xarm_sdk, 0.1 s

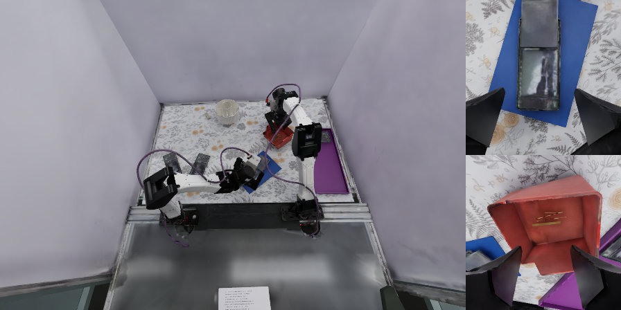R 453 -242 90, 18 8 -98, 37 -93 -1, 64. L 189 -64 77, 62 -49 -61, -62 -78 -1, 93. Camera -179 -20 952, 49 4 -87, -3 -100 -6
right.set_servo_cartesian([452.9, -242.2, 89.9, -179.3, -11.2, 21.5])
right.set_gripper_position(579)
left.set_servo_cartesian([188.6, -63.7, 76.8, -179.1, -52.2, -39.2])
left.set_gripper_position(844)

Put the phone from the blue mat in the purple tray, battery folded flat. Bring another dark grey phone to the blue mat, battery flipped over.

right.set_servo_cartesian([452.7, -241.3, 102.9, -179.6, -11.6, 21.3])
right.set_gripper_position(570)
left.set_servo_cartesian([193.9, -34.3, 82.7, -178.7, -52.5, -37.9])
left.set_gripper_position(848)
